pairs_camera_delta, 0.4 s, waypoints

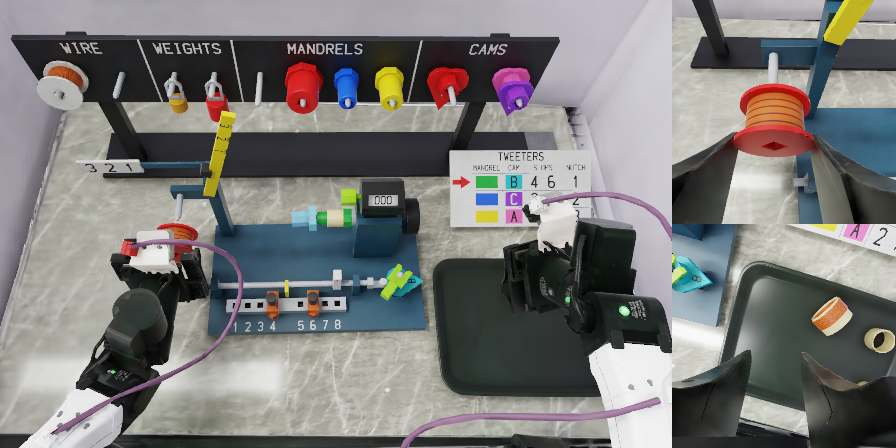R 283 87 819, -20 -20 96, 96 -25 15, 47. L -259 44 853, -2 -80 60, 100 0 3, 66. Camera 951, 3 -46 -89

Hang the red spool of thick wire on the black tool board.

R: position x=+0 y=+0 z=+0 rotation rx=+0.0 ry=-0.1 rz=+0.0 grip=-1 | L: position x=-35 y=-73 z=-108 rotation rx=-5.8 ry=-0.5 rz=+0.6 grip=-41
